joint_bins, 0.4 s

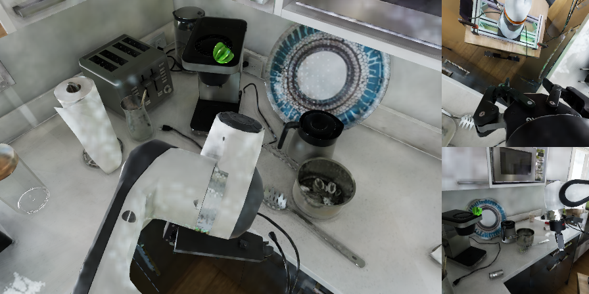R joints 4 -32 -6 -138 8 91 -13, 308 28 207, -28 19 -94, -14 96 24, 87. Camera 119 -63 823, 62 12 -78, 18 -98 0

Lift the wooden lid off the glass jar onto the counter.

130 129 126 124 153 135 128 182
